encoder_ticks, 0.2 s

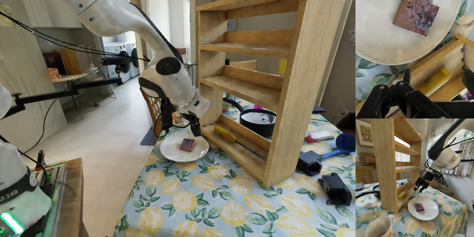R joints -8 20 15 -127 69 169 -34, 628 59 121, 45 31 -84, 30 83 47, 70. Camera 297 -529 490, 34 83 -43, 91 -40 -5
1960,2273,2216,606,2830,3966,1658,70

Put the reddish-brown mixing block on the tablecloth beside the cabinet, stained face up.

1974,2254,2194,587,2711,3934,1608,72
